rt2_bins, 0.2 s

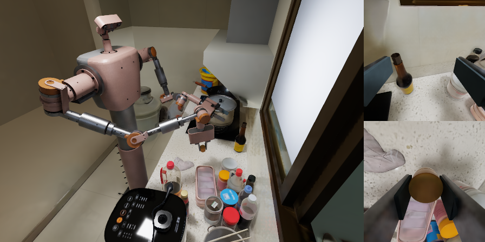R 565 -20 162, 10 13 -99, 87 47 15, 33. L 651 154 307, 94 -13 -31, -14 -99 0, 77. Camera 718 -812 907, -28 78 -56, 94 34 0

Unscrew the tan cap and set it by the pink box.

0 143 127 88 131 122 95 255 128 128 128 128 128 128 0
